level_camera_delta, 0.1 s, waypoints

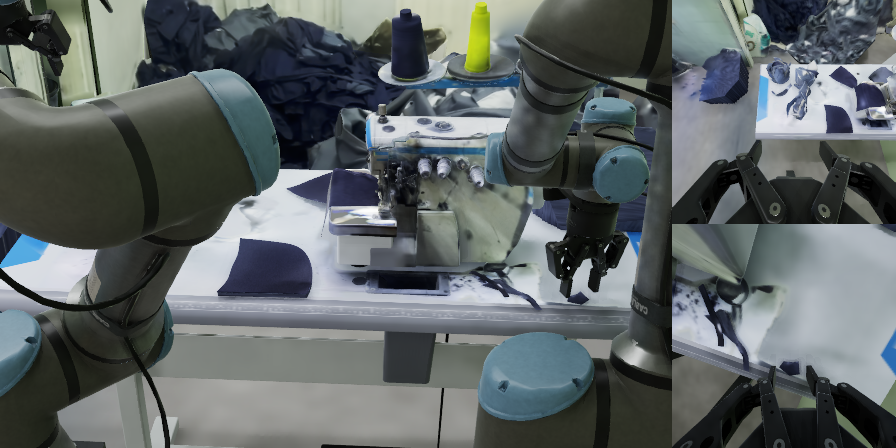R 404 775 1157, 0 100 0, 95 0 30, 49. L -433 391 1128, 4 88 48, 100 -1 -6, 87. Camera 801, 0 49 87, 100 0 0

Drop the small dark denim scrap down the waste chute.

R500503500500501499500
